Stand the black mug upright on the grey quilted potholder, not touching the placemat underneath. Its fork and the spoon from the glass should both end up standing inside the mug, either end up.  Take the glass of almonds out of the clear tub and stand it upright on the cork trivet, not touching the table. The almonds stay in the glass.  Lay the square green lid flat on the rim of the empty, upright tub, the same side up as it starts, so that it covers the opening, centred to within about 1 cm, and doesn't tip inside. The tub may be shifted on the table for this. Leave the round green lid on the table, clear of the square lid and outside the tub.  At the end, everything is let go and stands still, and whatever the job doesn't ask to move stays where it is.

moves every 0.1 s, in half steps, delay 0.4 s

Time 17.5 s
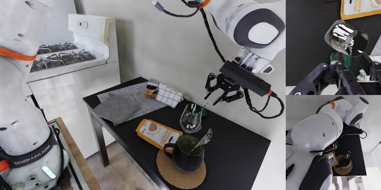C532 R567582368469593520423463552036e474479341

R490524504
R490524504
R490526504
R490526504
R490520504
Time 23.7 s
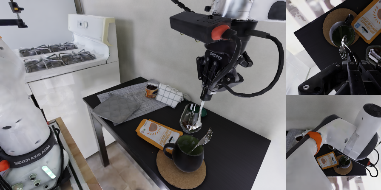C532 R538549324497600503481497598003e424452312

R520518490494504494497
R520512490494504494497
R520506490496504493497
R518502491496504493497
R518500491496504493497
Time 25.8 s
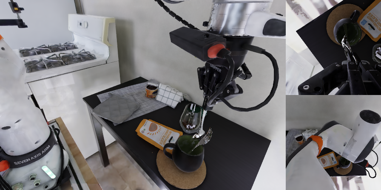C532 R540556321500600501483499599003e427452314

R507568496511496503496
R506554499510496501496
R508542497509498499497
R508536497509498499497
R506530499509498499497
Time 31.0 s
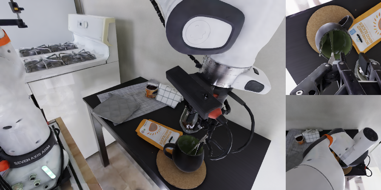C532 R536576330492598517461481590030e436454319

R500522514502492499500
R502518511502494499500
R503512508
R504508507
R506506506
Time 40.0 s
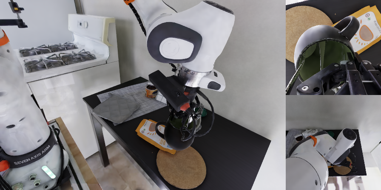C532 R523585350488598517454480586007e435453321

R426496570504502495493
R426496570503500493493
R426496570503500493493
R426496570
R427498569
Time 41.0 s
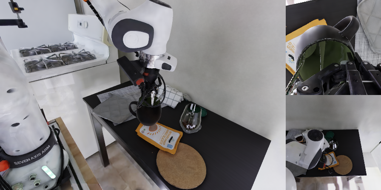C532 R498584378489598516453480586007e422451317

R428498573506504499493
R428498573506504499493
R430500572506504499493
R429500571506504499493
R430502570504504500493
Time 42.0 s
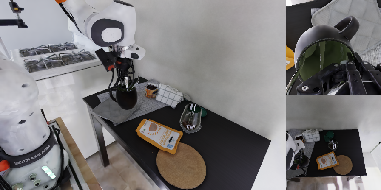C532 R472584405490598517453481586007e418451320

R461528555
R475540544
R487548532
R491552527
R492552524
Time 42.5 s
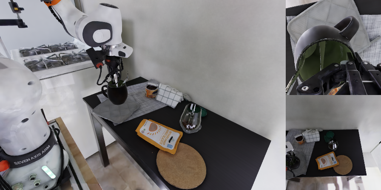C532 R459587416491598517452481586007e419451325

R492544524
R493536523
R494530520
R496526517
R497524514
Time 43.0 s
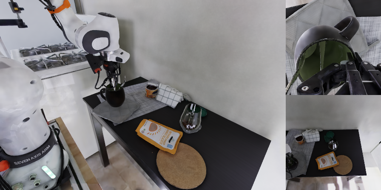C532 R457595419491598517454481587007e422452333

R499524513
R499522513
R500518512
R499512510
R501508509
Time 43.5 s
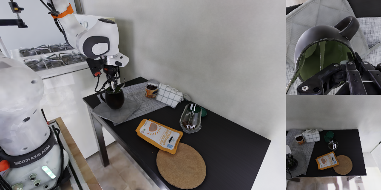C532 R456599421491598517454481587007e425454338

R500504507
R500504507
R500504507
R500504504
R501504502
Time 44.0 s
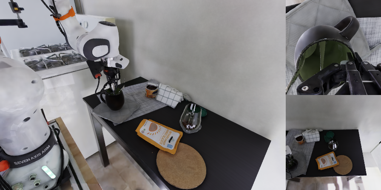C532 R456601422491598517454481587007e426454340

hold
hold
hold
hold
hold
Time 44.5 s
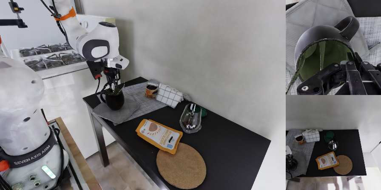C532 R456602422491598518454479586007e426454341

R502500499500500500523
R502500499500500500523
R502500499500500500522
R500502496498500501513
R497504492
R497504492
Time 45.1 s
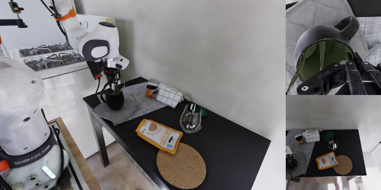C532 R456601423491598519454479586017e426454341

R496504493
R496504493
R496504493
R496504493
R499502494
R500500496
R502456492
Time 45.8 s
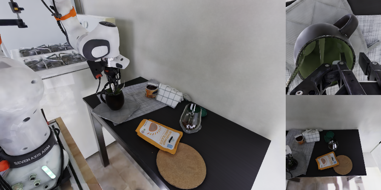C532 R456601423491598519454479586030e426454341

R506410487
R508366490
R507338493
R533346482501506497540
R557370467500506496540
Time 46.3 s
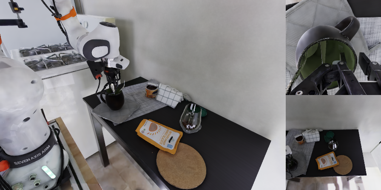C532 R456600422489598517453480586030e424454337

R581420456497508495540
R592460454495508496540
R591488457492508495539
R592502462491504496530
R592504466492504498521
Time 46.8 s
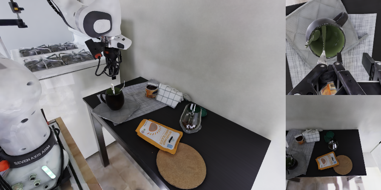C532 R462575419490598518454480586050e416451322

R594506469492502498512
R599506469492502498500
R599506469492502498500
R599506469491502496500
R601506470491502496500
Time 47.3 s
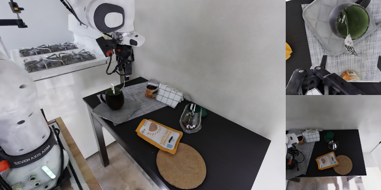C532 R478575409493599515458484589089e417451320

R601506470491504496500
R601508470492504498500
R600508468492502498500
R602508467491502496500
R603508469491502496500
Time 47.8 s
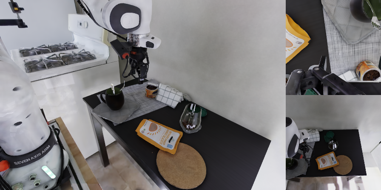C532 R495576402495599511460488591089e423452324

R603508469491502496500
R603508469491502496500
R605508468491502496500
R605508468491502496500
R606508467491502496500
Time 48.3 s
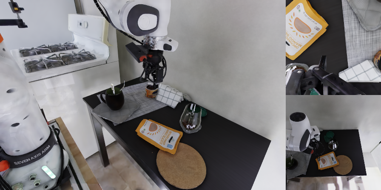C532 R512577394497600508463492593089e430453328

R606508467491502496500
R605512465491502496500
R605514465491500496500
R602516467492500498500
R579512479492500498500
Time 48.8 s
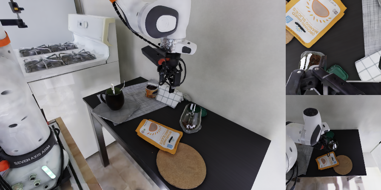C532 R528579386499600504466495594089e438455333

R570512484494498499500
R564512489
R559510489
R555510489
R548508494
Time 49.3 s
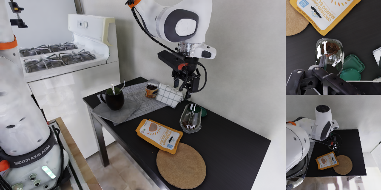C532 R543581379500600502467498594089e446459336

R541506498
R536504501
R534502502
R530502503
R530502503
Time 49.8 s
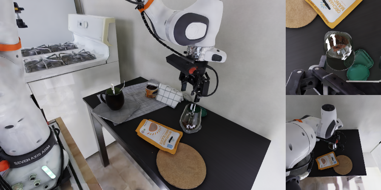C532 R550584376500600500466500594089e451461338

R528502504
R524502504
R520500506
R517500508
R515498509
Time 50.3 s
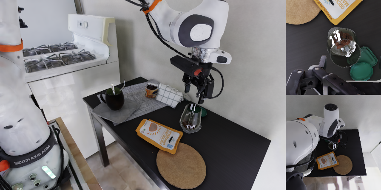C532 R553584375500600500466500594089e453463339

R514498508
R513498509
R511498507
R509500506
R505500504
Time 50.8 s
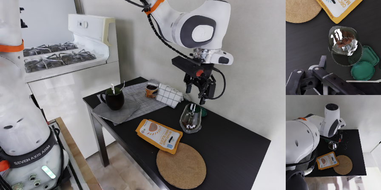C532 R554585375500600500466500594089e454463340

hold
hold
hold
hold
hold
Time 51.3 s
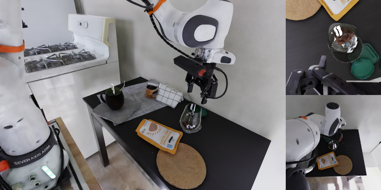C532 R556584375500600500466500594089e455464340

hold
R499530498
R501554497
R503572498
R508564497
R508558497
R506548499
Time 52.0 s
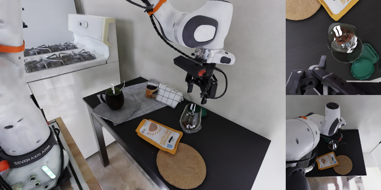C532 R556586375499600500466499594089e456465341

R507542500
R506536501
R506528501
R504524502
R504522502
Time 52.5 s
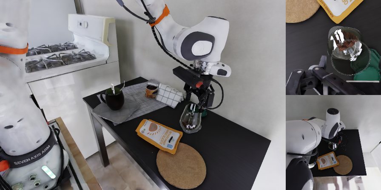C532 R556597375498600499466500594089e460468344

R504522502
R504524502
R504524502
R502520503
R502514503
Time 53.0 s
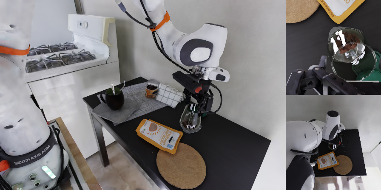C532 R556601375498600499466500594089e462470345

R502508503
R502506503
R502504503
R500504500
R499504498
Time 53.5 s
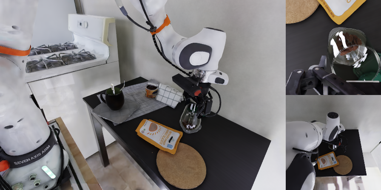C532 R556604375498600499466501594089e463471346

R498502497
hold
hold
R498498501
R498496501
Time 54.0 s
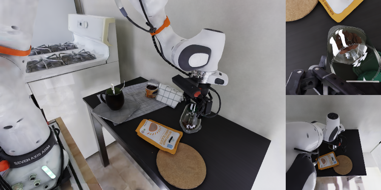C532 R557604375500600500466500594089e464471346

R498496501
R497496499
R497496499500502500460
R497496499500502500460
R497496499500502500460
R497498499500502500460
R497498499500502500460
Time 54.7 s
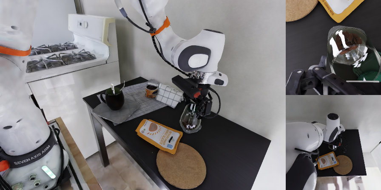C532 R557605375500600500466500594087e464471346

R497498499500500500460
hold
hold
hold
hold
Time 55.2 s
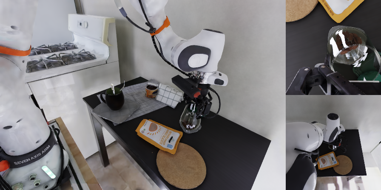C532 R557604375500600500466500594076e464471345

R503484501
R503470501
R503442501
R500418500
R496414498
R496420493
R497448492494500501490
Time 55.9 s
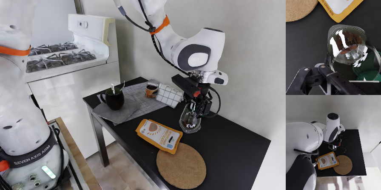C532 R557602375501600501466499594076e462470344

R498474489492500503490
R498492489492500503490
R499500491492500503490
R501502490492500503490
R501500490492500503490
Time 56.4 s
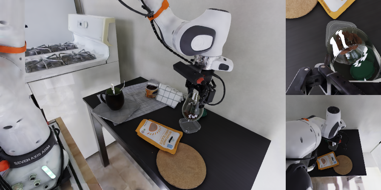C532 R557589376501600504466497594076e457466341

R503500493494500501490
R505500497
R507498500
R508498502
R507500503
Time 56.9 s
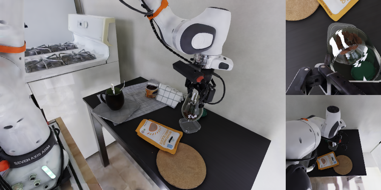C532 R556589375500600501466499594076e457465341

R506502501
R503504501
R503506501
R503504501
hold
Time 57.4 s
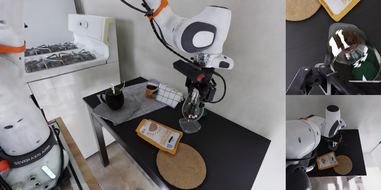C532 R556588375500600500466500594076e457465341

hold
hold
hold
hold
R489498471
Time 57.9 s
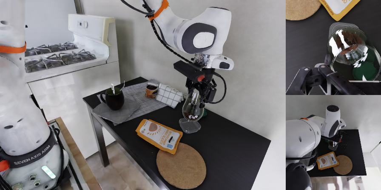C532 R557589375500600500466500594076e457466342

R478498443
R468498419
R457494404
R450490401
R449488402505496497490
R446488406504494495490
R446488406504494495490
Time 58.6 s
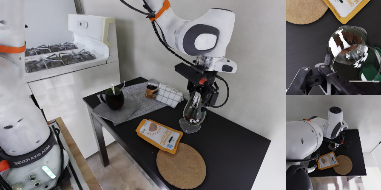C532 R556590366498600498468501595076e456465340

R446488409504494495490
R447490411504494495490
R448492410504494495490
R449494411506494494490
R454514423506494494490
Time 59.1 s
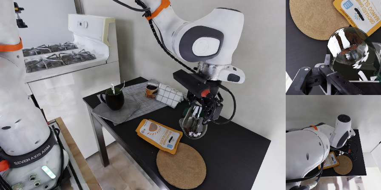C532 R550589347498600498469501595076e452460333

R459530438506494494490
R464538454504494495490
R470540467504496495490
R478530480504496495490
R485530488504496495490
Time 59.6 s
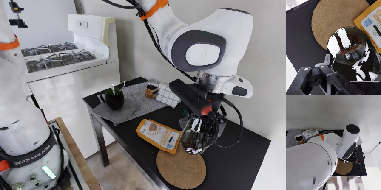C532 R544591331498600498468501595076e448458327

R491528494505496497490
R493528497507496496490
R494528499507498496490
R494526499504498495490
R494526499504498495490
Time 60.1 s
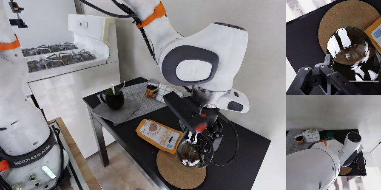C532 R540596326498600498468502595076e448458326

R494526499504498495490
R494520501507498496490
R494514501507498496490
R494508501507498496490
R495506503504498495490
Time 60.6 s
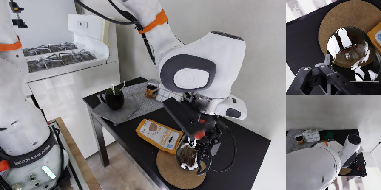C532 R540601325498600498468502595076e451459327

R496504505504498495490
R496504505504498495490
R493504504505498497490
R494502501
R496498500
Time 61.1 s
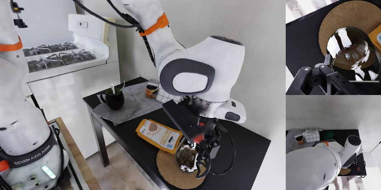C532 R540602325498600498468501595076e452460328

R496498500
R497498502
R497498502
R497498502
R497498502
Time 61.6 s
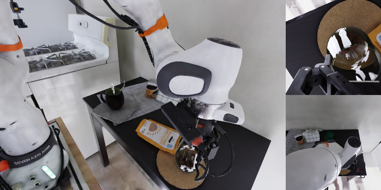C532 R540603325500600500467500594076e452460327

hold
hold
R500498500500500500514
R500498500500500500513
R500498500500500500513
R500498500500500500508
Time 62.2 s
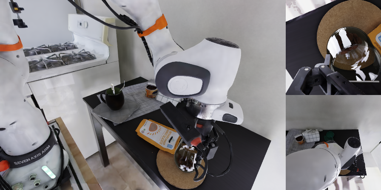C532 R539603325500600500467500594076e451459327

hold
R497504499
R499504498
R499504498
hold
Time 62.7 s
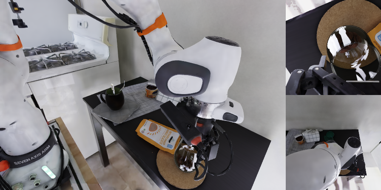C532 R539602325500600501467500594089e450459326

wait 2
R502470499
R502438499
R510410520498496501500
R521390537498494501500
R531414561497492499500
R536448577497490499500
R540482583496488500500
R544508586494488501500
R549522585494490501500
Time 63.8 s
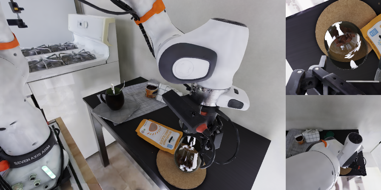C532 R541590330500600502463498593089e446457325

R553532585495490503500
R555540584495492503500
R557544584495492503500
R557546584495492503500
R558546586497492502500
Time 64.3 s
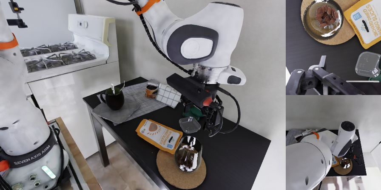C532 R547588346501600502454499589089e447458329

R557548587497492502500
R557548587497492502500
R557548587497490502500
R555548588497490502500
R555548588497490502500
